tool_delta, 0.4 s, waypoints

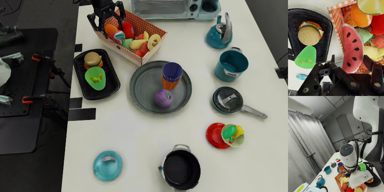R -123 559 568, 24 91 -34, 81 0 58, 71. Camera 692, 0 89 45, 100 0 0

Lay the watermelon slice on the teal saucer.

R499509516500500500501
